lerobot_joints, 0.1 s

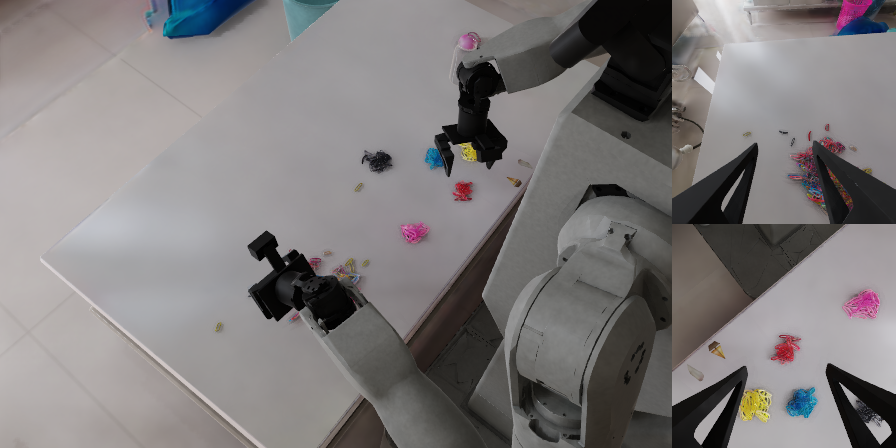R joints -48 -68 85 112 13 12 66, 351 -250 73, -26 22 -94, 60 80 2, 89. L joints -21 15 -2 -125 19 53 -10, 467 234 138, 75 -5 -66, -7 -100 -1, 64. Camera 21 564 1209, 34 -40 -85, -76 -65 0
{"right_j1.pos": -48.5, "right_j2.pos": -68.4, "right_j3.pos": 85.1, "right_j4.pos": 112.1, "right_j5.pos": 12.9, "right_j6.pos": 12.0, "right_j7.pos": 66.2, "right_grip.pos": 98, "left_j1.pos": -20.8, "left_j2.pos": 14.5, "left_j3.pos": -2.2, "left_j4.pos": -124.9, "left_j5.pos": 18.7, "left_j6.pos": 53.3, "left_j7.pos": -9.6, "left_grip.pos": 71}

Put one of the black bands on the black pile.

{"right_j1.pos": -47.8, "right_j2.pos": -72.8, "right_j3.pos": 83.7, "right_j4.pos": 112.4, "right_j5.pos": 7.9, "right_j6.pos": 9.9, "right_j7.pos": 62.3, "right_grip.pos": 100, "left_j1.pos": -14.2, "left_j2.pos": 34.7, "left_j3.pos": -11.7, "left_j4.pos": -123.3, "left_j5.pos": 46.2, "left_j6.pos": 54.4, "left_j7.pos": -32.3, "left_grip.pos": 62}
